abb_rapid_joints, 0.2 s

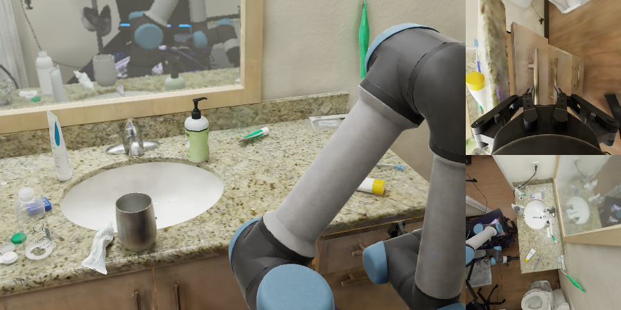R joints -303 -56 142 -186 -45 6, 495 47 -87, 48 53 -70, -37 -60 -71, 45. Camera -489 -312 733, 65 58 -49, 67 -74 0
MoveAbsJ [-302.8,-55.7,142.1,-185.9,-45.3,5.7], vmax, fine, tool0;
g_MoveTo 44.7;

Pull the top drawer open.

MoveAbsJ [-303.0,-60.5,144.1,-184.5,-53.9,5.7], vmax, fine, tool0;
g_MoveTo 44.5;
